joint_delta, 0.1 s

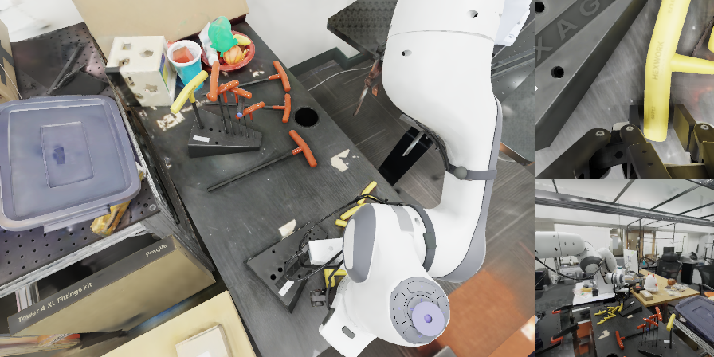R joints -3 87 33 -59 -57 126 -11, 659 200 17, -4 -14 -99, -79 61 -5, 33. Camera 808 145 706, -30 -33 -89, -74 67 0

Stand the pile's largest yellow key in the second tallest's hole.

R500500500501500500500497
